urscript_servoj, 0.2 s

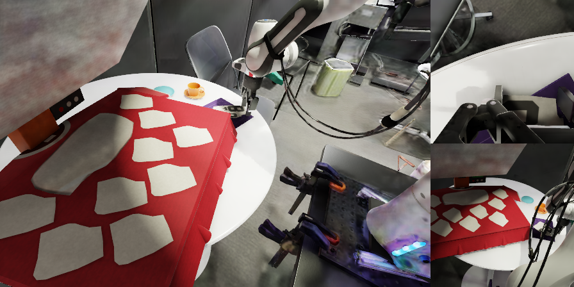R joints -38 40 8 -109 -8 148 -64, 538 -318 10, 0 0 -100, -63 78 0, 62. Camera 327 446 526, 29 -67 -69, -87 -48 10
servoj([-0.6633, 0.6932, 0.1315, -1.8970, -0.1420, 2.5884, -1.1112])
rq_move(67)

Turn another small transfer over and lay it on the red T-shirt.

servoj([-0.6667, 0.6653, 0.1363, -1.9089, -0.1384, 2.5717, -1.1127])
rq_move(96)
